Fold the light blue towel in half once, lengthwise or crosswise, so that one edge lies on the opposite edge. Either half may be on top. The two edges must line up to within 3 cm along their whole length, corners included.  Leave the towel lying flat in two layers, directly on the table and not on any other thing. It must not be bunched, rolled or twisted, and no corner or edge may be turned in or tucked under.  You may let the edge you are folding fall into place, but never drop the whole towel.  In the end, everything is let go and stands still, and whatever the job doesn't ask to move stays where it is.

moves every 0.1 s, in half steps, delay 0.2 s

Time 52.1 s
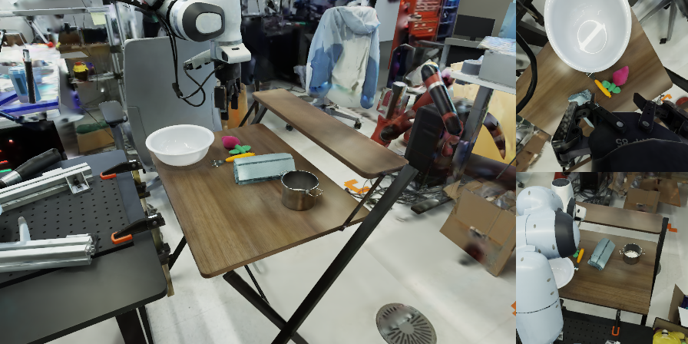C532 R480596483500600501526499597086e398471419

hold
hold
hold
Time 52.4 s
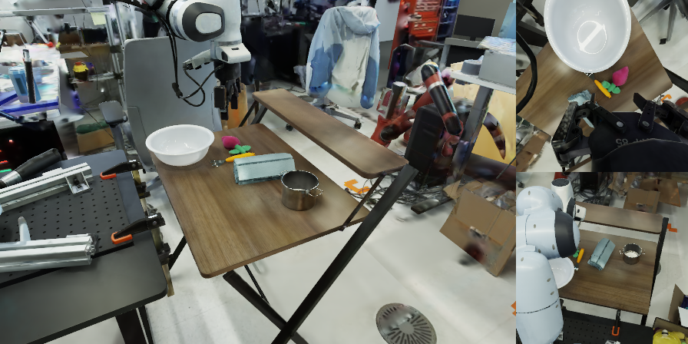C532 R480596483500600501525499597086e398471419

done
